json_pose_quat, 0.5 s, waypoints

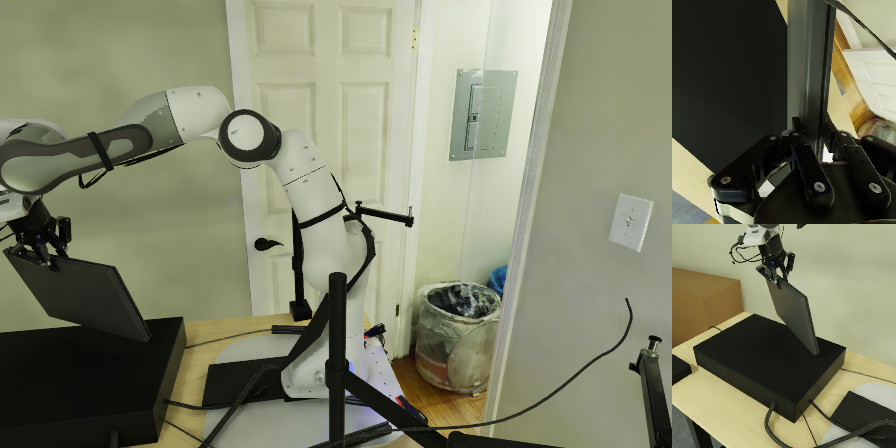R 108 643 240, 26 -13 -96, 82 -49 29, 23. Camera -817 159 643, 92 -16 -35, -17 -98 0
{"arm": {"position": [0.108, 0.643, 0.240], "rotation": [0.122, 0.860, 0.488, 0.080], "gripper": 0.023}}

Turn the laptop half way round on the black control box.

{"arm": {"position": [0.103, 0.628, 0.232], "rotation": [0.151, 0.709, 0.674, 0.139], "gripper": 0.000}}
